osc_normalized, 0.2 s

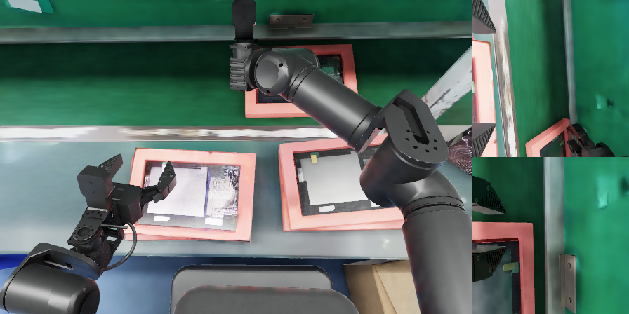R 670 6 74, 58 0 -82, 0 -100 0, 45. L 379 238 132, 82 -12 -56, -14 -99 1, 108. Camera 149 1 852, 30 5 -95, 2 -100 -4

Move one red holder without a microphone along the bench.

[0.001, 0.001, 0.004, 0.000, 0.000, 0.000, 0.17, -0.057, -0.029, 0.000, 0.003, 0.028, -0.141, -0.83]
